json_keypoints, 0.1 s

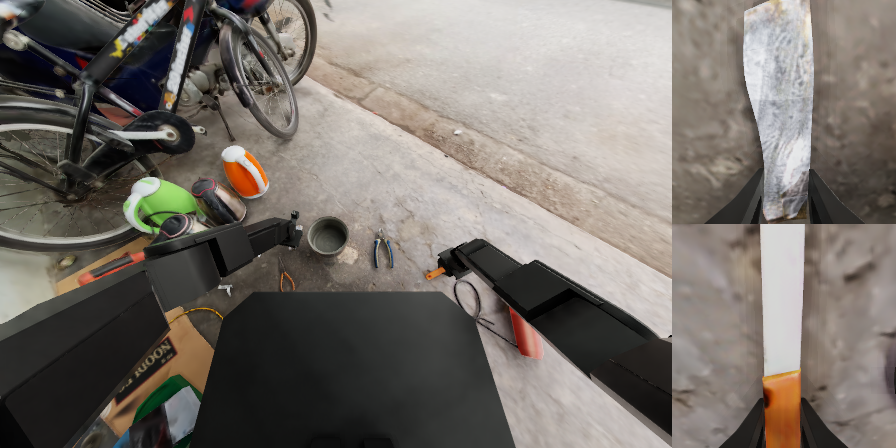R 425 -391 12, 0 0 -100, -91 -41 0, 21. L 536 212 19, 7 -3 -100, -23 -97 1, 26. Base. Camera 217 24 752, 49 1 -87, 0 -100 -1
{"right": {"points": [425.0, -391.5, 132.2, 443.6, -382.6, 12.2, 406.5, -399.3, 12.1]}, "left": {"points": [527.3, 215.5, 138.5, 530.8, 189.4, 19.2, 541.6, 234.4, 18.7]}, "base": [0.0, 0.0, 0.000]}

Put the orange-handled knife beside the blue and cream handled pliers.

{"right": {"points": [423.8, -392.4, 130.4, 437.3, -385.9, 10.4, 410.3, -398.0, 10.4]}, "left": {"points": [526.6, 219.9, 145.9, 531.9, 200.8, 26.4, 539.5, 232.6, 26.2]}}
